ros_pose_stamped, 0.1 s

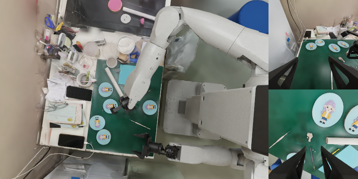R 523 16 65, 6 8 -100, 57 -82 -3, 43. L 452 232 152, 95 -2 -32, -2 -100 1, 89. Camera 483 -13 1214, 0 -6 -100, -99 -11 0
right_pose: {position: {x: 0.5232, y: 0.0161, z: 0.0650}, orientation: {x: -0.952, y: -0.301, z: -0.041, w: 0.029}}
right_gripper: {position: 0.0432}
left_pose: {position: {x: 0.4525, y: 0.2320, z: 0.1515}, orientation: {x: 0.813, y: -0.003, z: 0.582, w: 0.011}}
left_gripper: {position: 0.0892}

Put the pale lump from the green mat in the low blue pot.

right_pose: {position: {x: 0.5234, y: 0.0289, z: 0.0580}, orientation: {x: -0.949, y: -0.312, z: -0.035, w: 0.033}}
right_gripper: {position: 0.0445}
